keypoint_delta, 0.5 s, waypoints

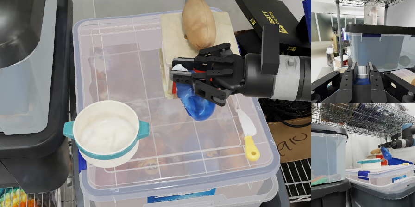R 48 584 535, -98 8 16, 16 1 99, 22. Camera 999, 0 79 62, 100 0 0

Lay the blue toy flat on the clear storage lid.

R545581461527389549525389505
